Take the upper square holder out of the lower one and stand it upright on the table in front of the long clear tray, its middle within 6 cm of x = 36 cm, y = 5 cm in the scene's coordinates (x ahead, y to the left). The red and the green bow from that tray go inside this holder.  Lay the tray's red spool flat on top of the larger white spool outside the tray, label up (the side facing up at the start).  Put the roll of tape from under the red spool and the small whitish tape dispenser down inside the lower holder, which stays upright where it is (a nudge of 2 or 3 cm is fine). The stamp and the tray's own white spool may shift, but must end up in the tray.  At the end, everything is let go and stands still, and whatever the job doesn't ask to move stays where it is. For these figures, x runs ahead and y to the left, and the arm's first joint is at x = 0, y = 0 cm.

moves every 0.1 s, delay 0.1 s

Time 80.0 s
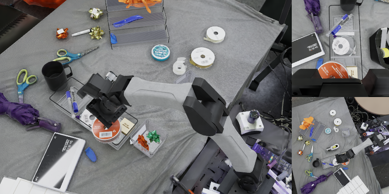C557 R471761395468592524562501579042

R539467538502512503500
R529469527502509503500
R527471526503508504500
R530472527503509503500
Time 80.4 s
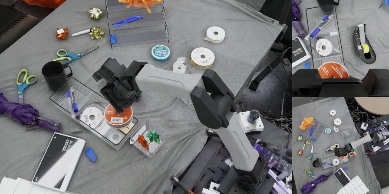C557 R481760406472592527571501570042

R534472532503510504500
R526470530504509505500
R527470532504509505500
R527470533504509505500
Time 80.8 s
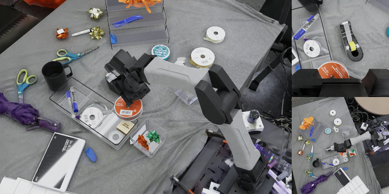C557 R490760414476593528577500563042

R530470535505510505500
R524470529505508505500
R526470530505508505500
R526470532505508505500
